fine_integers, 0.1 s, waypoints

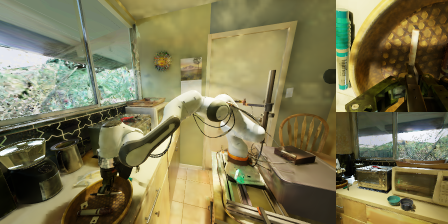R 611 503 269, 18 8 -98, -38 92 0, 6. Camera 197 759 733, 36 -91 -22, -93 -36 -3
61148,50333,26892,-5758,28870,617,632

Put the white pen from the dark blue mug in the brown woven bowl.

61452,50358,26770,-5399,28848,557,11
